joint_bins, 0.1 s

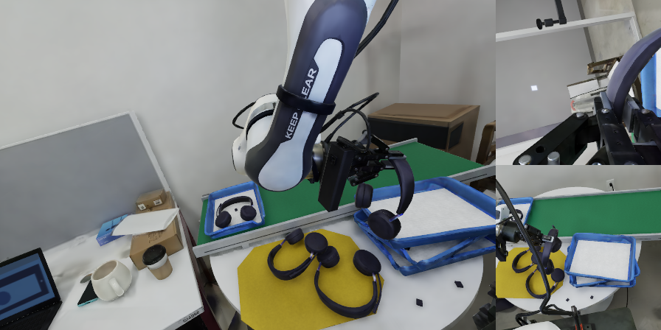R joints 13 17 10 -128 -50 78 74, 388 -60 348, -30 -92 -26, 21 20 -96, 16. Camera 58 315 599, 90 -17 -40, -28 -93 -24

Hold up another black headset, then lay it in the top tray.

128 127 125 125 122 120 124 0
